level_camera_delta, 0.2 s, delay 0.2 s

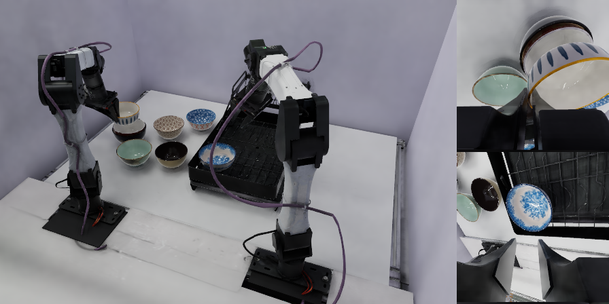R 34 568 914, -18 88 43, 76 41 -51, 29. L -401 681 1106, 4 98 17, 34 -17 93, 6. Camera 820, 0 60 80, 100 0 0

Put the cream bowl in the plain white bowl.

R500500500500500500501 L507498501501501496494
